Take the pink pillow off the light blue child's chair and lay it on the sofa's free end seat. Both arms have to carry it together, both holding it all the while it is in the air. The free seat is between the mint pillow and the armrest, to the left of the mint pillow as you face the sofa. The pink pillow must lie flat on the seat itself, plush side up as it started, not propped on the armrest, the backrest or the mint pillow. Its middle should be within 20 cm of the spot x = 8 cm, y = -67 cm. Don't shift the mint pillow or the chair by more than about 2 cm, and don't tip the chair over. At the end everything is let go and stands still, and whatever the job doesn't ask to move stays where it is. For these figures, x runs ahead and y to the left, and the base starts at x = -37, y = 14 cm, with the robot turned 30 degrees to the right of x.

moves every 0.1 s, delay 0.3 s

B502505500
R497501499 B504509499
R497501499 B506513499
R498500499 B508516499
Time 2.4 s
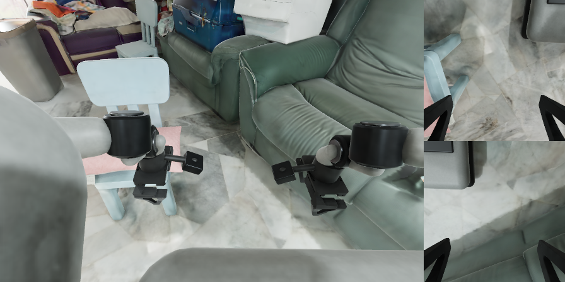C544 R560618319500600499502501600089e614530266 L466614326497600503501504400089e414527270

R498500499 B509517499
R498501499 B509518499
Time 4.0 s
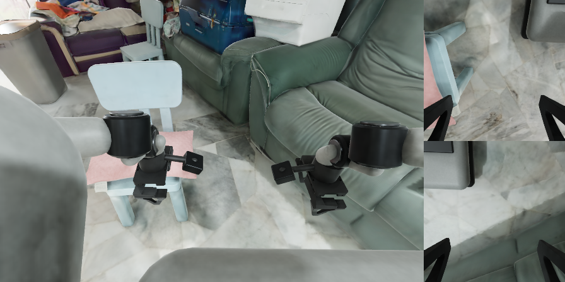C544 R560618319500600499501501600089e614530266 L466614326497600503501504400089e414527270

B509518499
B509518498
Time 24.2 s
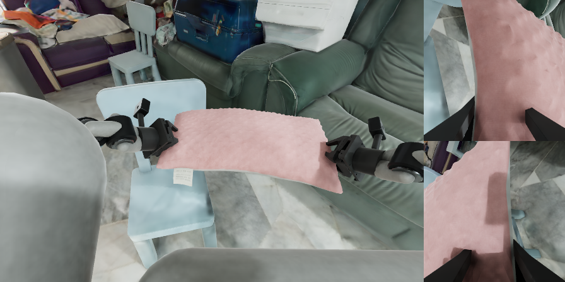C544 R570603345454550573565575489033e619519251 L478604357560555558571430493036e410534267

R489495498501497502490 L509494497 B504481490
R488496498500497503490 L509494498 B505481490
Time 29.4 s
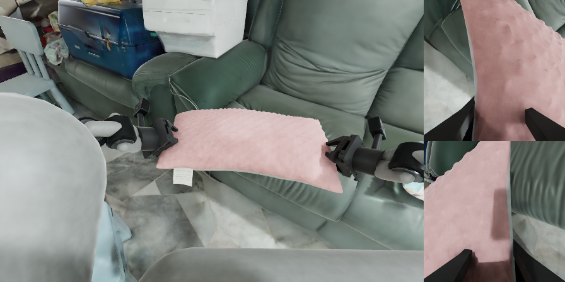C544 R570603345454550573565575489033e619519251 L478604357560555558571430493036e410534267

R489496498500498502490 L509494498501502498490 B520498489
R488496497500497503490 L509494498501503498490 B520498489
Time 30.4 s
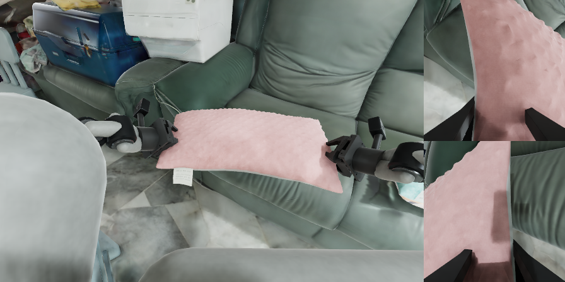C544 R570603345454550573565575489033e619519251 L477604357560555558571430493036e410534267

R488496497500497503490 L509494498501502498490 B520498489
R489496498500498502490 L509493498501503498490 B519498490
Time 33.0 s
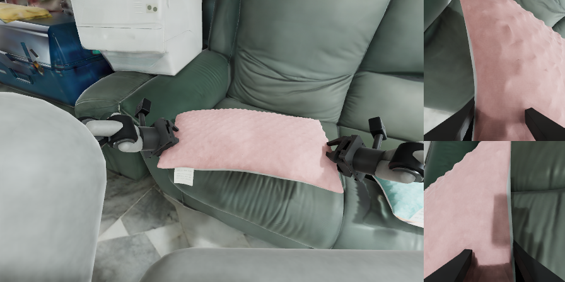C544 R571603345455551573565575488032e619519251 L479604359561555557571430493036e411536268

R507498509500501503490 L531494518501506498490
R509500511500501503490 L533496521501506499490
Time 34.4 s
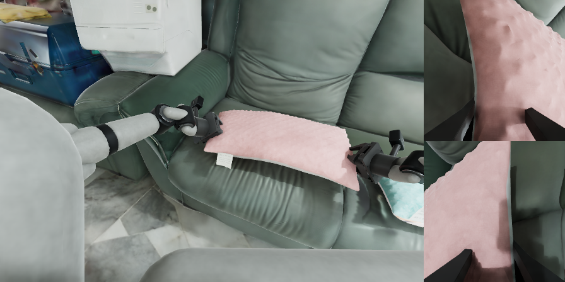C544 R599621358466551579562576478032e620536256 L510622385569556546569429483036e438558298

R490510501501498502490 L511507499501503498490
R490510501 L511506499501502498490
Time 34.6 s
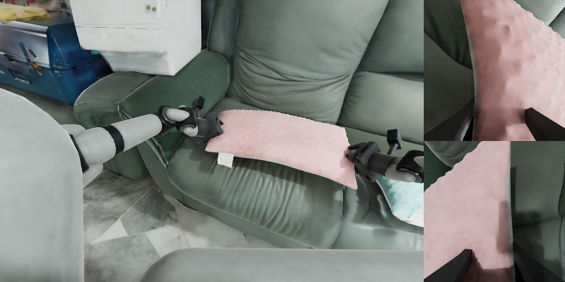C544 R600622360466550579562575479032e620538257 L510624388569555547568429482036e440560299

R490509500500498502490 L511504499
R490505501 L512502499501502498490
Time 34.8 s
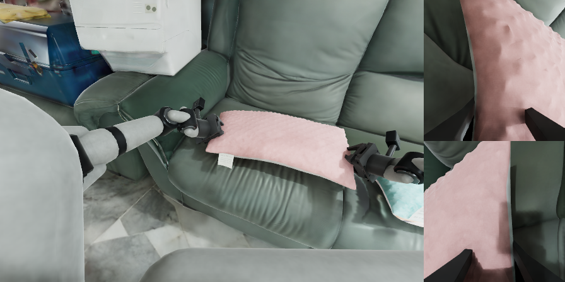C544 R600624361466550580562575479032e620540258 L511625388569555547568429482036e442560299

R490501503501498502490 L511498500502502498490
R490501503501498502490 L511498500502503498490
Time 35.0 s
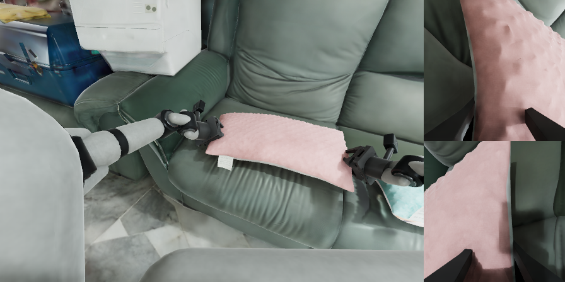C544 R600627360466550580562576478032e620542258 L511628388569555546568429482036e442561300

R489502502501498502490 L511499500501503498490
R490504500501498502490 L511501498501503498490
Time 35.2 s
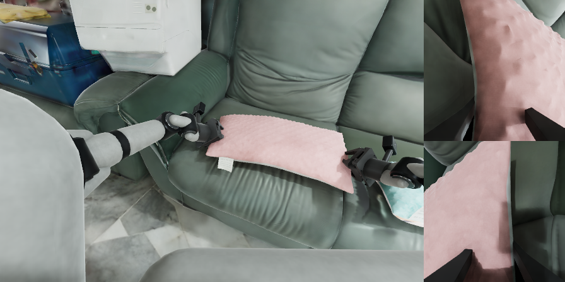C544 R600628360466551579562575478032e620543258 L511629388569555546568429482036e443562300

R490505500501498502490 L511501498501502498490
R490503500501498502490 L511499498
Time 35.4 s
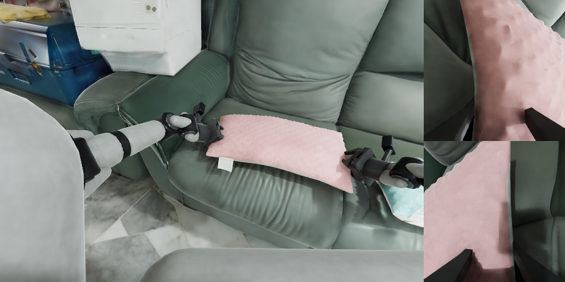C544 R600628361466550580562575479032e620543259 L511630388569555547568429482036e443562300

R490501500 L511499497501502498490
R489502499 L511498497
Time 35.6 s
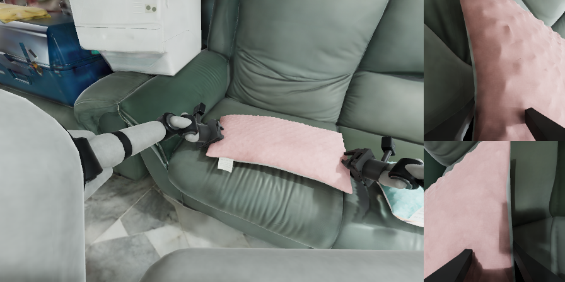C544 R600629361466550580562576479032e620544259 L511630389569555547568429481036e444562300

R489502499500498502490 L510498497
R489501499500498502490 L510498497
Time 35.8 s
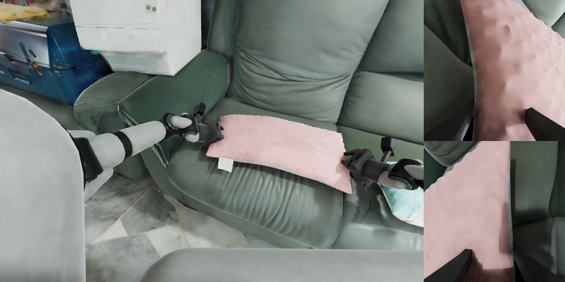C544 R600629361466550580562576479032e620544259 L511630389569555547568429481036e444563300

R489501499 L510498497
R489501499500498502490 L510498497
R489501500500498502490 L510498497
R489501500500497502490 L510498497
R489501499500497502490 L511498497
R489501499500498502490 L511498497
R489501498 L510498497
R489501499500498502490 L510498497
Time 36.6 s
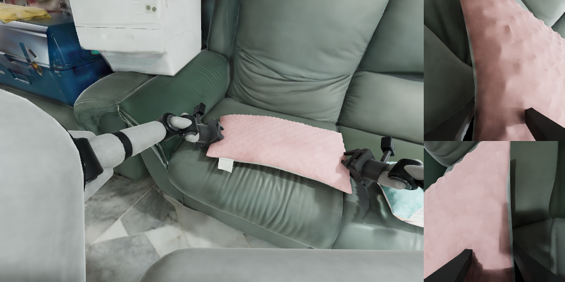C544 R600629361466549580562576479032e620545259 L511630389569554547568429481036e444563300

R489500499500498502490 L510498497
R489500498500498502540 L509498497500502498540
R490500498500497502540 L509498496500502498540
R490499498500497502540 L507497497500502499540
R492499497500498501531 L498502497499501501528
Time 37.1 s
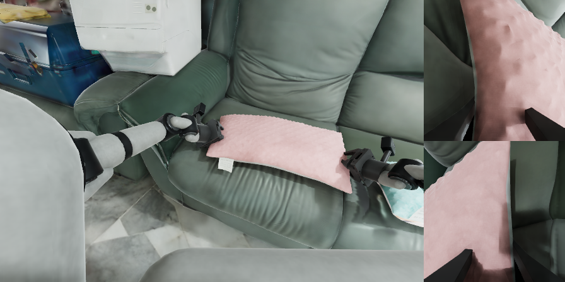C544 R600629361466549580562576479032e620545259 L511630389569554547568429481036e444563300

R494499497500498501517 L492505497499500501514
R496498497500498501508 L491505496499500501507
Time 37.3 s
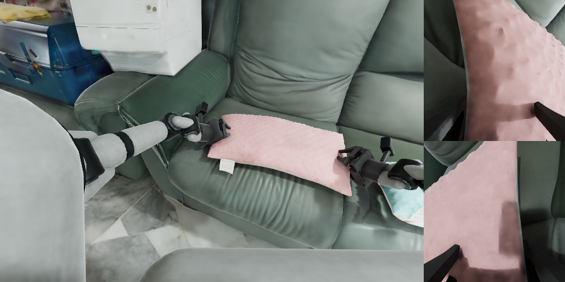C544 R600630361466549580562576479064e620545259 L514629389572552547566428479067e445563300

R501496492 L484504495
R505494488 L478501493498499502500
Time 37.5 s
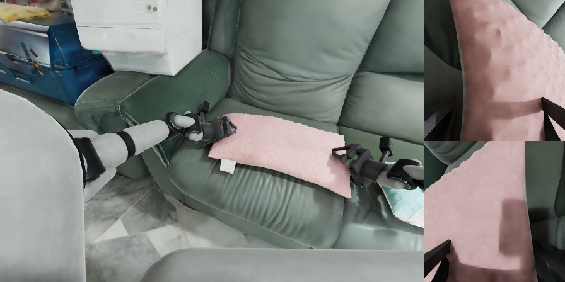C544 R599630361465549580561576480083e620545259 L515628389572551546565428478083e445563300

R509489480 L468496490498498503500
R510484476 L462491488498498503500
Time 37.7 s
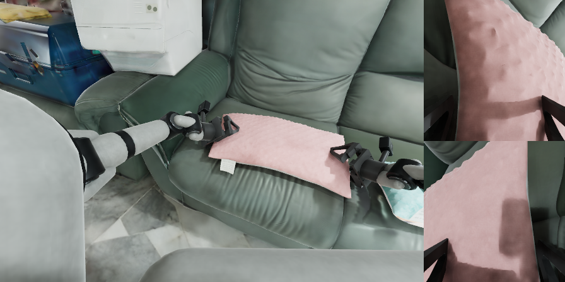C544 R599629361465549580561576480088e620544259 L516627388573550546564427477087e444563300

R510472472 L458481486499497504500
R509463472 L460469485499497504500
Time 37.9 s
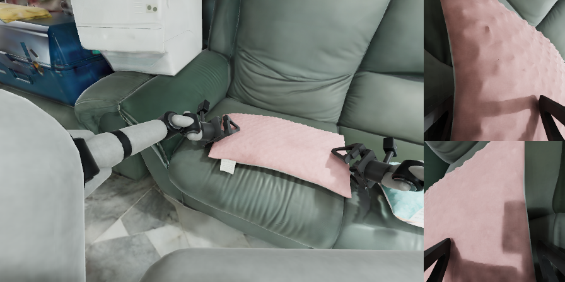C544 R600628358464549579561577480088e620541257 L515625386574550545563426476087e442562299

R506454474 L466461483500497503500
R504452476 L467460484500497503500
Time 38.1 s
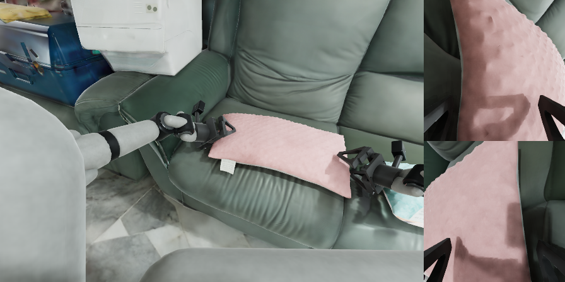C544 R602626352464550579561577479088e620535255 L510623383574550544564426477087e437559296

R500457479 L472467485500497503500
R499462484 L475471489500496503500
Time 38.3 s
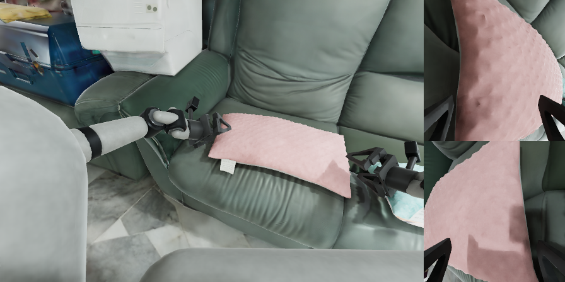C544 R603619346463550578561577479088e619526251 L506616378574551543564426477087e430554293

R498477491 L482484495500497503500
R497490497 L485495501500497503500
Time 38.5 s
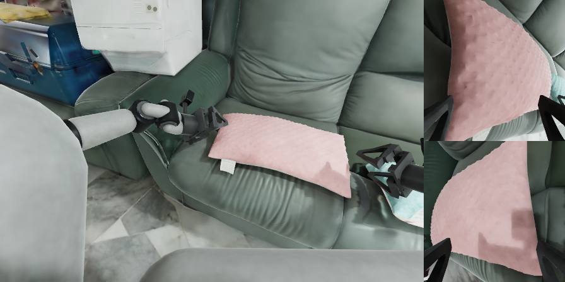C544 R603611341464550579561576479088e617517248 L503608374574551543564426477087e425549289

R496497499 L486502504500497502500
R495498499 L487503504499497502500
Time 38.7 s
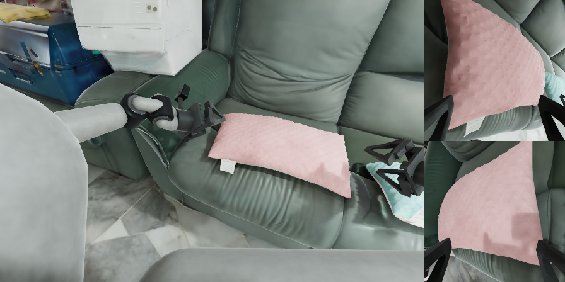C544 R604605339465550579562576480088e615511245 L501603372574551544564427477087e423545287

R495498499 L487502504500497502500
R495498499 L488502503500497502500
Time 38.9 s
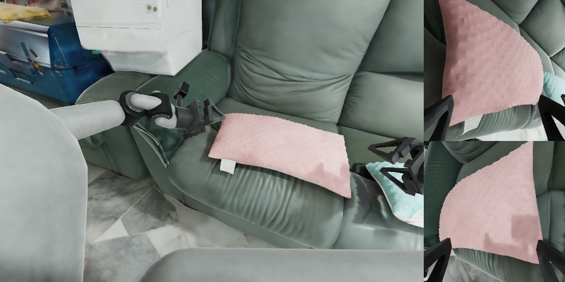C544 R604603338465550579562576480088e615510244 L501601371574551544564427476087e422543286

R496498499 L489502503500497502500
R498498500 L494501502
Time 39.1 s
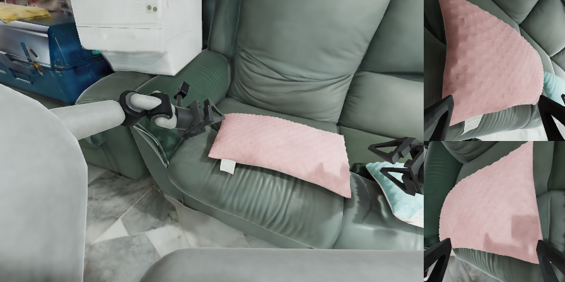C544 R604603338465550579562576480088e615510244 L501601371574551544564427476087e422543286

L497500501
L498500501
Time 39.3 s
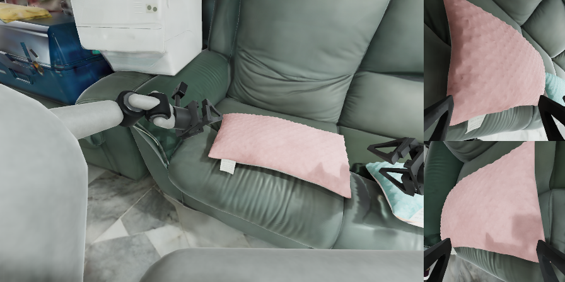C544 R604603338464550579562576480088e615510244 L499602372573552545566428477087e422543286

hold
hold
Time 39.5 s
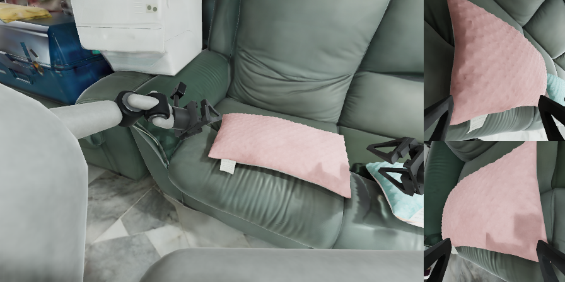C544 R603603338464549579561577481088e615510244 L499602372572552545566428478087e421543286

hold
hold
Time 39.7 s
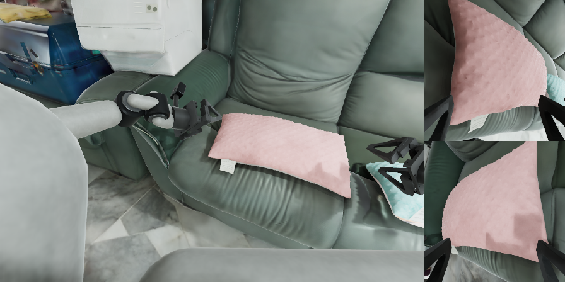C544 R603603338463549579561577481088e615510244 L498602372572552545566428478087e421543286

hold
hold
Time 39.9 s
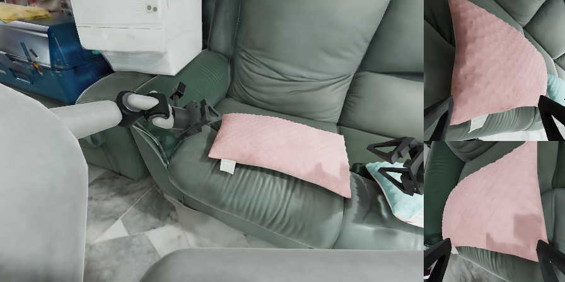C544 R603603338463549579561577481088e615510244 L498602372572553546566428478087e421543286

hold
hold
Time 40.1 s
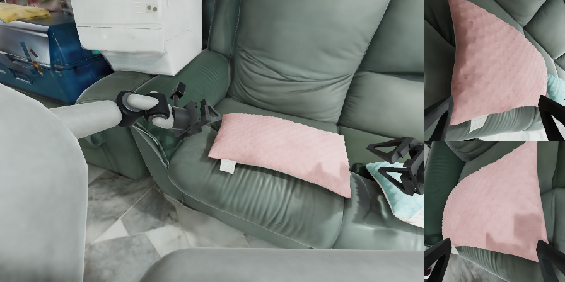C544 R603603338463549579561577481088e615510244 L498602372572553546566428478087e421543286

hold
hold
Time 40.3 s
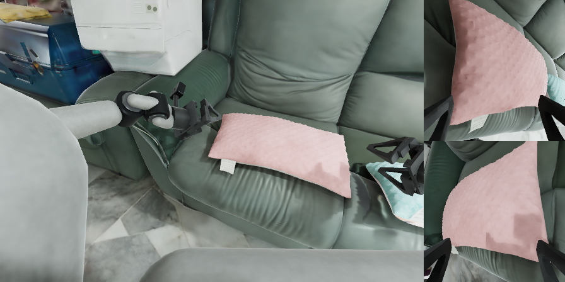C544 R603603338463549579561577481088e615510244 L498602372572553546566428478087e421543286

hold
hold
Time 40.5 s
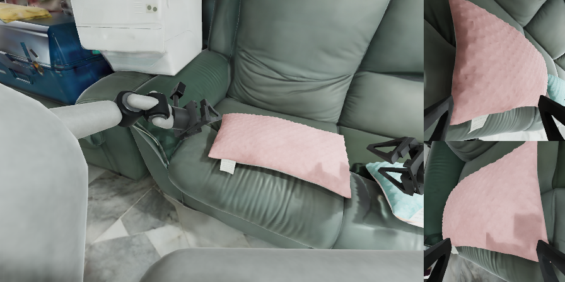C544 R603603338463549579561577481088e615510244 L498602372572553546566428478087e421543286

hold
hold
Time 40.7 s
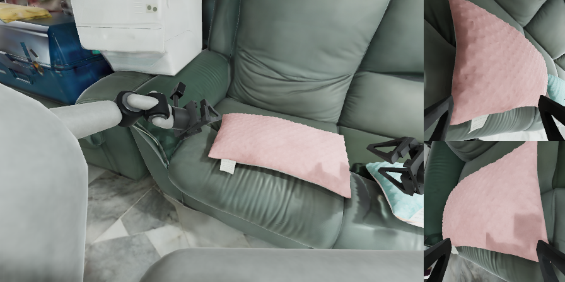C544 R603603338463549579561577481088e615510244 L498602372572553546566428478087e421543286

done
